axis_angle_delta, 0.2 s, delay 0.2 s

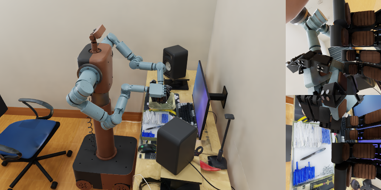R 481 -75 246, 1 32 -95, -92 37 12, 13, tips -72 -81 101, -70 -102 106, -48 -113 105, -14 -82 62, 5 -92 53. L 461 -74 247, -37 -72 58, -21 -54 -81, 7, tips -71 86 96, -68 103 101, -42 104 94, -12 82 60, 8 92 54. Camera 495 -1561 1272, -9 82 -56, 99 10 0

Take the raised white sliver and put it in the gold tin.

right position: 0.0 -1.0 0.9; rotation: 0.11 0.87 0.47 0.1; gripper: 2.4; thumb: 0.0 0.1 0.2; index: -0.2 -0.6 0.4; middle: -0.2 -0.6 0.3; ring: 0.0 0.0 0.0
left position: 0.0 0.0 0.0; gripper: 0.6; thumb: 0.0 0.0 0.0; index: 0.0 0.0 0.0; ring: 0.0 0.0 0.0; little: 0.0 0.0 0.0
